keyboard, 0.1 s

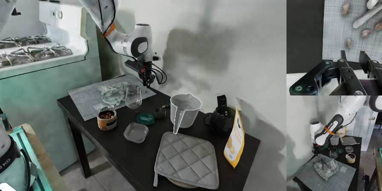R 38 451 823, 10 99 8, -64 0 77, 30. Camera 502, 2 54 84, 100 -4 0

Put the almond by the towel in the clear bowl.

> f1 x1
